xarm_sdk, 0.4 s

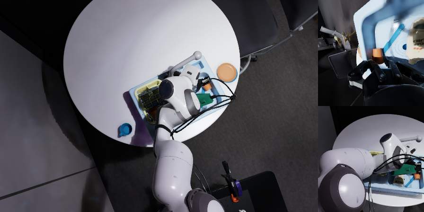R 692 -139 64, 8 -61 -78, 7 79 -61, 41. Camera 485 161 1145, 16 -6 -99, -33 -94 0
arm.set_servo_cartesian([692.0, -139.0, 63.9, -142.1, 6.1, 179.6])
arm.set_gripper_position(401)

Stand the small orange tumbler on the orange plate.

arm.set_servo_cartesian([684.0, -128.8, 105.0, -142.3, 6.2, 179.6])
arm.set_gripper_position(12)
